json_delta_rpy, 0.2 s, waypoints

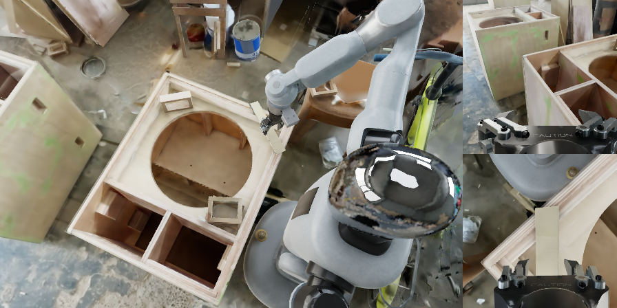R 287 -308 781, -1 0 -100, 63 77 0, 56. L 295 451 943, 76 -31 -57, -37 -93 0, 101. Camera 198 223 1875, 16 -32 -93, -90 -44 0

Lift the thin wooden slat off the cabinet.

{"right": {"position": {"x": 0.8, "y": -0.8, "z": -4.8}, "rotation": {"roll": -0.1, "pitch": -0.1, "yaw": -0.2}}}
